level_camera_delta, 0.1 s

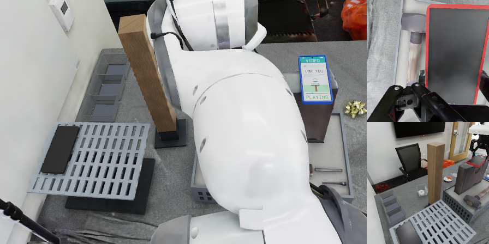R 2 649 551, 0 100 0, -1 0 100, 71. Camera 1066, -13 81 57, 99 16 0

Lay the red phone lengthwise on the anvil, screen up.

R566504543500511500485
